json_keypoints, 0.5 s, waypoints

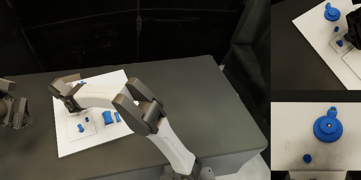R 379 131 29, 67 11 -73, 16 -99 1, 23. L 284 311 146, 59 -31 -74, -47 -88 -1, 74. Camera -123 -30 716, 63 -12 -77, -18 -98 0
{"right": {"points": [298.1, 118.3, 116.9, 375.1, 152.4, 28.7, 382.2, 109.9, 28.9]}, "left": {"points": [212.5, 348.4, 235.1, 261.4, 270.0, 145.3, 305.9, 352.7, 146.4]}}

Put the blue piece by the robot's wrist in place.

{"right": {"points": [288.1, 98.6, 153.3, 365.2, 138.4, 67.7, 373.6, 96.6, 66.5]}, "left": {"points": [212.7, 348.5, 234.9, 261.5, 269.9, 145.1, 306.1, 352.7, 146.2]}}
